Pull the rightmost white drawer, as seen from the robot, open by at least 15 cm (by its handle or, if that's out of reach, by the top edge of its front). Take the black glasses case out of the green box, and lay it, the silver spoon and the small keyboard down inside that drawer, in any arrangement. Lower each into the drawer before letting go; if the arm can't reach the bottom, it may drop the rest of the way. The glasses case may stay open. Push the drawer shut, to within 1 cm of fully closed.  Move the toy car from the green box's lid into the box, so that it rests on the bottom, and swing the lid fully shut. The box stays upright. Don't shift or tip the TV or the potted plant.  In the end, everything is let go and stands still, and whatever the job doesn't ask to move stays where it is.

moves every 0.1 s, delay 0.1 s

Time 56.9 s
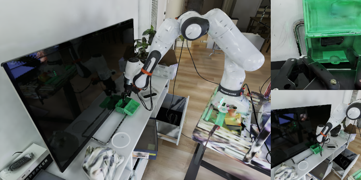C534 R482676489483598511449501414070e570532456

R559480559493512497484
R559479559493512498491
R558481556492512498485
R557483553492512499492
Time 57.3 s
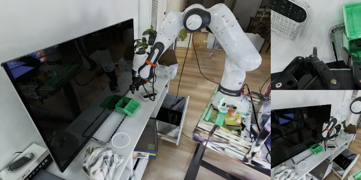C534 R500671510489599510437501423052e577525466

R555487552492511499489
R554491554493511499500
R552496555494511499492
R551499555494512499495
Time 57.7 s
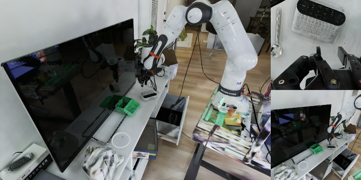C534 R519669529495600507426500433039e584520476

R546501551495511499493
R541502549496510499500
R530502542496508500500
R522502537497506501500
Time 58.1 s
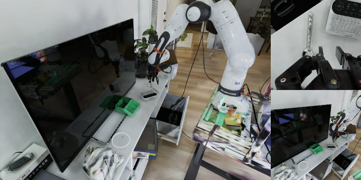C534 R537669545500600504418502443032e589520483

R511502529497504501500
R504503523498502502500
R496504516
R492505511499499503500
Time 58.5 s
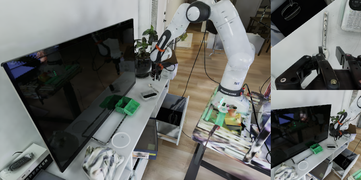C534 R544669552502600502414502449032e592520487

R490505508499498503500
R490505508499498503500
R490505508499498503500
R490505508499498503500
R491505507
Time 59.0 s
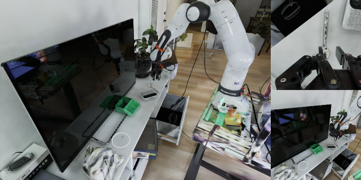C534 R544669553501600502414502449032e592520487

R493504505
R495503502
R497501500
hold
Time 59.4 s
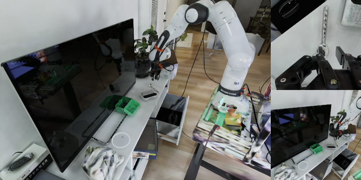C534 R542670555499600501415500448032e591522488

R500499498
R501498498
R501498499
R502498499
R502498499
R502498499
R501498499
R501498498
R501498498
R501498498
R501498498
R501498498
R501499498
R501499498
R501500498
hold
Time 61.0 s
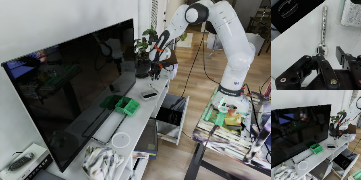C534 R542670554499600501415499447032e591522489

hold
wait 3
R501508499500501500500
R501516497
R502529495500503500500
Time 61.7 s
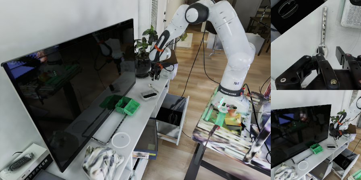C534 R542670554499600500415499447032e591522489

R501541494501504500500
R501545497501504500500
R500546499502504500500
R498539503502504501500
